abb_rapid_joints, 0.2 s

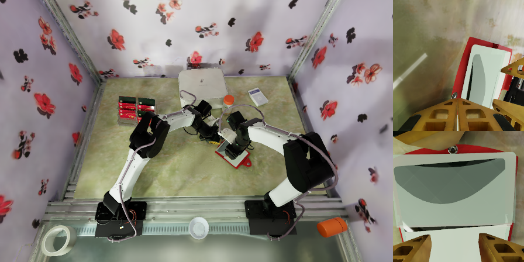R joints 25 93 52 -43 -2 -21, 253 -182 27, 7 8 -99, 72 -70 -1, 41. L joints -41 140 103 -36 50 -21, 308 -116 14, -34 -71 -62, -28 -55 79, 0. Camera -113 -2 851, 50 -1 -86, -1 -100 0
T_ROB_R: MoveAbsJ [24.9,92.9,51.8,-43.0,-2.2,-21.3], vmax, fine, tool0;
T_ROB_R: g_MoveTo 40.7;
T_ROB_L: MoveAbsJ [-40.7,140.1,102.8,-36.0,50.0,-20.8], vmax, fine, tool0;
T_ROB_L: g_MoveTo 0.0;

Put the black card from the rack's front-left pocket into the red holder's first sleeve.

T_ROB_R: MoveAbsJ [25.5,93.8,52.4,-42.1,-2.3,-20.9], vmax, fine, tool0;
T_ROB_R: g_MoveTo 39.7;
T_ROB_L: MoveAbsJ [-41.0,140.4,103.0,-37.8,49.3,-20.1], vmax, fine, tool0;
